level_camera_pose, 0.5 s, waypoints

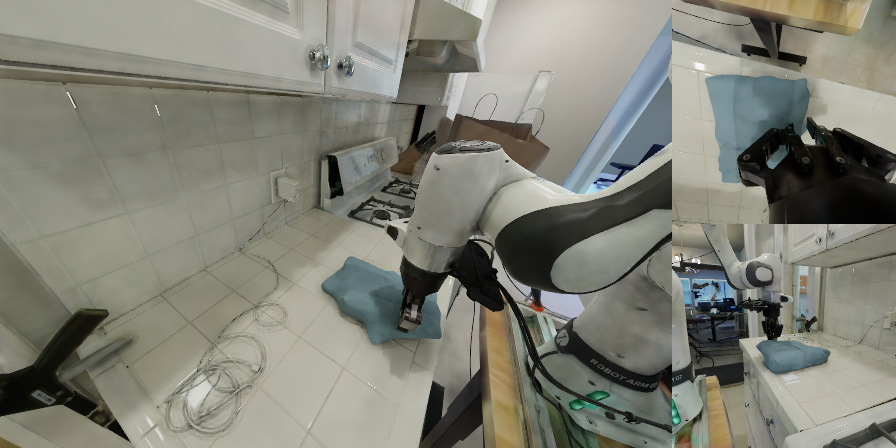R 168 384 283, -1 100 0, -34 0 -94, 31. Camera 455, 4 51 86, 100 -7 0
R542596321499600500466500406031

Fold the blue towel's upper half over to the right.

R542596321500600499466499406000
